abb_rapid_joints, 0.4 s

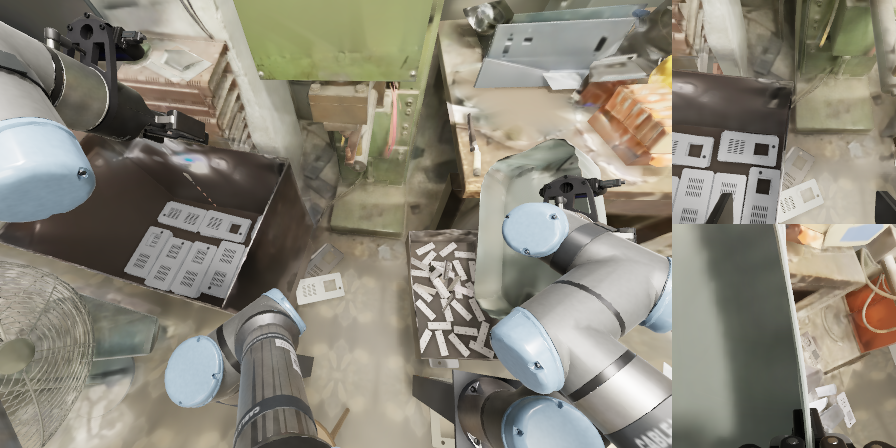R joints -51 -59 -140 -93 39 55, 359 -448 223, 31 -74 -59, -25 -67 70, 6. L joints -45 -52 -111 -85 70 41, 373 352 430, 49 0 -87, 0 -100 0, 88. Camera 64 -9 760, 44 15 -88, 15 -98 -9
T_ROB_R: MoveAbsJ [-51.1,-59.0,-139.5,-92.5,39.4,55.4], vmax, fine, tool0;
T_ROB_R: g_MoveTo 6.4;
T_ROB_L: MoveAbsJ [-44.7,-52.0,-111.1,-85.3,69.6,40.7], vmax, fine, tool0;
T_ROB_L: g_MoveTo 87.6;

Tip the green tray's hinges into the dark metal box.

T_ROB_R: MoveAbsJ [-82.6,-61.9,-144.1,-46.1,59.0,2.3], vmax, fine, tool0;
T_ROB_R: g_MoveTo 0.0;
